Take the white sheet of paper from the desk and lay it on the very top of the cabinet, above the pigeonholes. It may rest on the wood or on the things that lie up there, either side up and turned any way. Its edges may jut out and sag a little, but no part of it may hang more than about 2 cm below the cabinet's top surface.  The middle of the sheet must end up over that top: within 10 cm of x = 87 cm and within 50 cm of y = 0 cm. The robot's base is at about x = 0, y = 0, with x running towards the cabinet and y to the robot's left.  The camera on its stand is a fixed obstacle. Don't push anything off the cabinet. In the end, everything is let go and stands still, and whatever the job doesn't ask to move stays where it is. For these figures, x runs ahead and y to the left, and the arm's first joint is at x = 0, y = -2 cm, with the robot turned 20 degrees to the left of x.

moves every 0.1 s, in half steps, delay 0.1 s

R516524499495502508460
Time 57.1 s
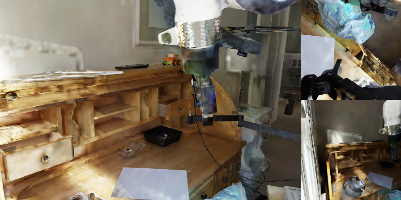C512 R533540383515596522499522402082e642464382

R532550498491502515460
R547566498487504520462
R540576514486504523471
R525578531486504523480
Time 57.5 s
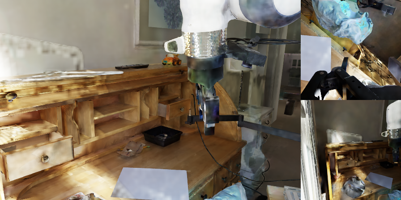C512 R535547383511598518497519402059e646465382

R509580544486502523488
R493578552488500518500
R481576555488500515500
R472572556490500514500
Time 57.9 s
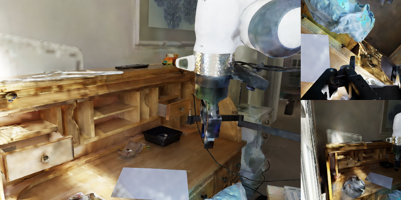C512 R536558390501599514493514401042e653467382

R465568561490500511500
R459568562492500510500
R454568565493498507500
R451568568494498506500
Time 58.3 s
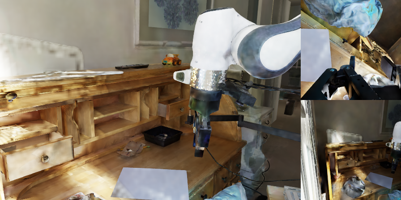C512 R532568398494599510491509401042e650466383

R449568569496498505500
R448570570496498505500
R445570569
R445572569498498504500
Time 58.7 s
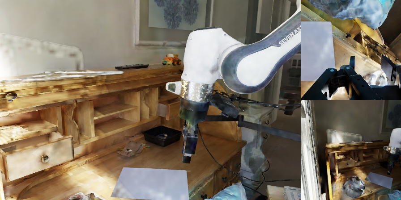C512 R526577407490599507490506401042e640463386

R442570569498498504500
R438568569496498505500
R433568570
R432568571497498502500
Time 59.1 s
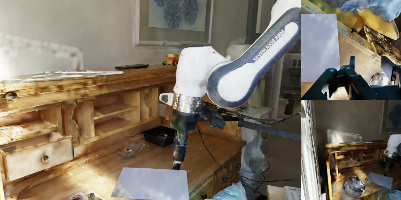C512 R520587416487599505490504401042e627462391

R428570569497498502500
R428572569
R429568563497498502500
R442554550
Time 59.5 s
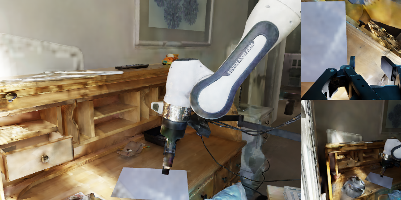C512 R513596425486599504490503401042e613463396

R446546542497498502500
R452538536
R455534534498498504500
R460530533
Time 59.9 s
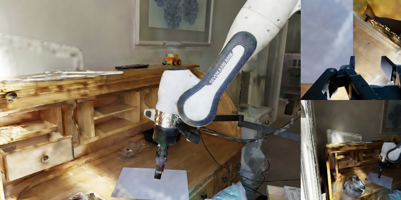C512 R507603430485599503490502401042e603466400

R465526530
R470522527498500504500
R470520524
R472518523
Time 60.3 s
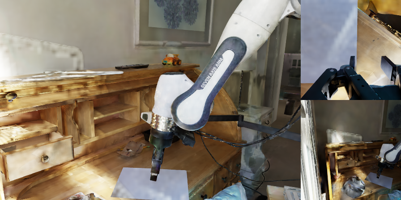C512 R504606432484599503489501401042e599468402

R474518522
R474516522
R476514518
R479510516
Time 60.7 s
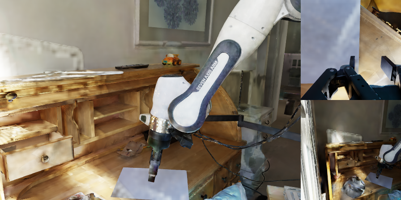C512 R503608434484599503489501401042e596469403

R483506514
R484504513
R486502511
R488504510
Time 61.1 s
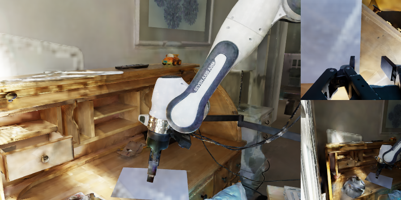C512 R502609435483599503489501401042e595469404

R492504505
R494504502
R497502499
hold
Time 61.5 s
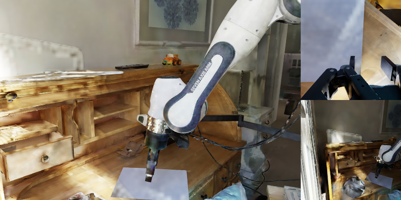C512 R500609436483599502490501401042e594470405

hold
R501496497
R501496497
R501496497
R503498498
R503498498
R503498498
R503498498
R503498498
R503498498
R503498498
R503498498
R503498498
R503498498
R504498499
R504498499
R504500499
R504530502
R503560505
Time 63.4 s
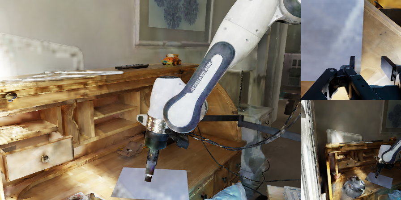C512 R500609436483598502490501401042e593470405

R503574508
R497584509
R494582509
R489572509
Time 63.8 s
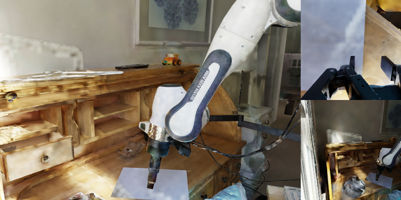C512 R502617436483599502489500401042e590472406

R487562509
R484544508
R482536509
R479532509
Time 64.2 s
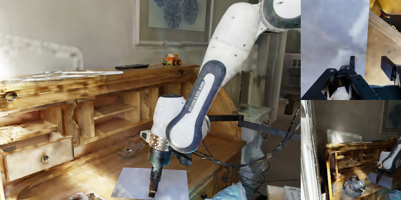C512 R503624436484599502489501401042e585476409

R479532509
R481534508
R482536509
R482536509
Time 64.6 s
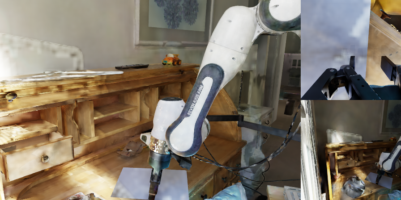C512 R503627436483599502489501401042e583477409

R480532510
R479524509
R479520509
R481516508
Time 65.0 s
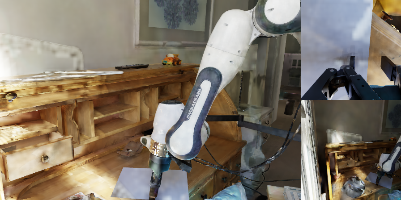C512 R503629436484599502489501401042e581478410

R481514508
R481514508
R484514508
R489512505
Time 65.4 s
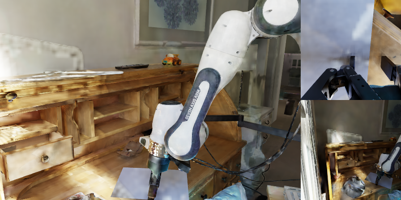C512 R502630436483599502489501401042e580479411

R494508502
R498504501
hold
R502504499
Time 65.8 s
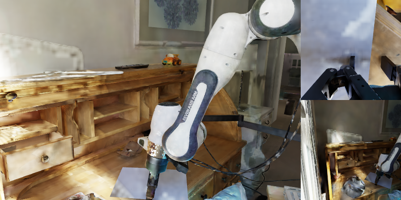C512 R500630437483598502490501401042e579480411

hold
R502504499500498500460
R502502499500498500460
R503502498499498498461
R506504491499500498469
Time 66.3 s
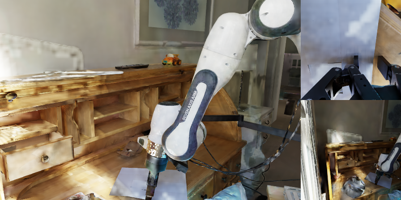C512 R500630438482598503490501400027e579480412

R508506487498500497477
R512508492498500497486
R513508498498502497492
R513508498498502497492
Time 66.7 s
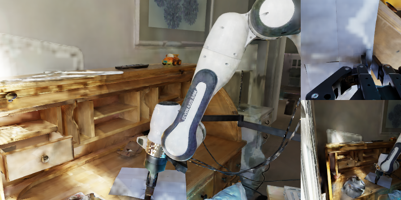C512 R499630437481598502491501400009e579480412

R513506498498500497492
R513506498
R500500500500500500492
hold
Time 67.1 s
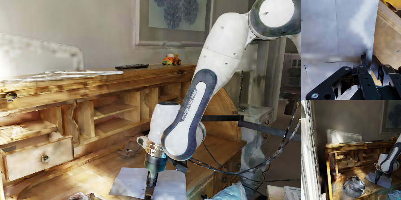C512 R499630437481598502490500400009e579480412

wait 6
R502468511500508500492
R503436522500516500492
R506394534500526500492
R512358540500536500492
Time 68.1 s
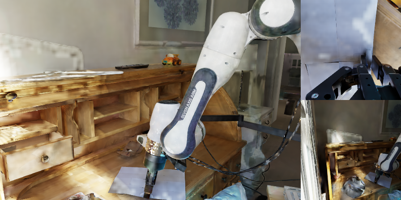C512 R498628439481598503487500401009e581479411

R516332540500544500492
R521322536500550500492
R527328530501552502492
R530338528501554502492
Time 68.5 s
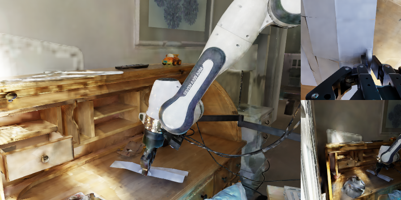C512 R497608447480598507467500406009e591472407

R531354523501556502492
R533366521502558503492
R531376518502558503492
R531384518502558503492
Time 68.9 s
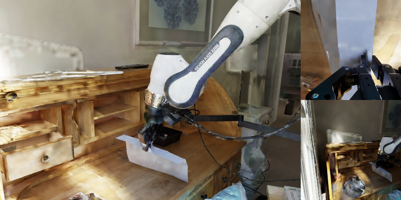C512 R498588452479597513443499418009e603466403

R530390516503558505492
R531394518503558505492
R531398518503558508492
R531400518503558508492
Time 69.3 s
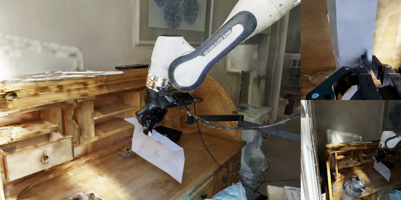C512 R499574455480596519423496437009e611464400

R531400518503558508492
R532400520504558509492
R533398521504558509492
R534398523505558511492
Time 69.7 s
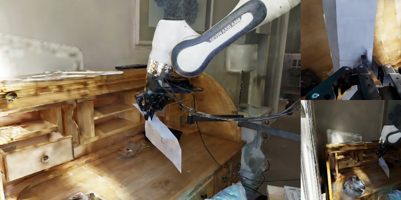C512 R499561457479595524409491460009e617463398

R534394526504558514492
R535392528504556514492
R536390529504556517492
R534388530504556517492
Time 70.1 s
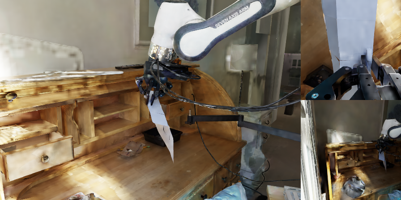C512 R500547461478593530403482485009e622462395

R535386532505556518492
R535384532503556519492
R536382534504556521492
R537380535504554524492
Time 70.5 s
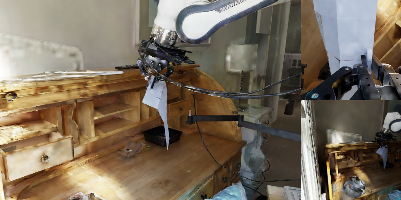C512 R501532465476590535405471509009e626462393

R536378536504554524492
R537378538502554525492
R537376538501552528492
R535374539502552529492
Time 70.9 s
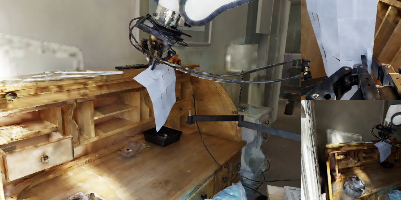C512 R502516470472587541415458531009e629462391

R538372540501550531492
R538372540499550532492
R535406528500536522492
R531442515499524510492
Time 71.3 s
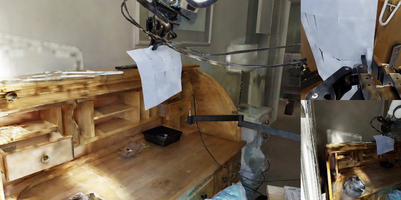C512 R503498476467582547432445548009e630462389

R528474503499516503492
R525488498500512500492
R525490498499510498492
R526490500501510497492
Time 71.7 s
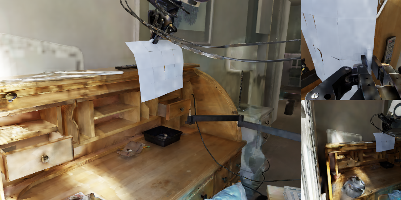C512 R504495477466581548436442551009e631462389

R524488501502508499492
R517488501
R512492500
R506498498
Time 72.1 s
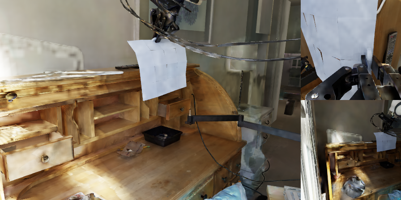C512 R507493478468581550438443553009e631462388

hold
R500506500
R500506500
R500506500
R498506501
R498504501
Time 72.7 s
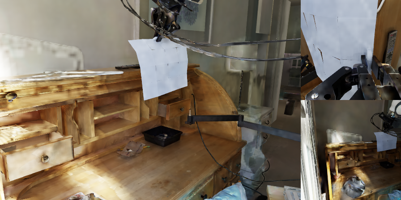C512 R507493477469581550438443554009e632462387

hold
hold
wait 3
R510490527502500503492
R524482551503500505492
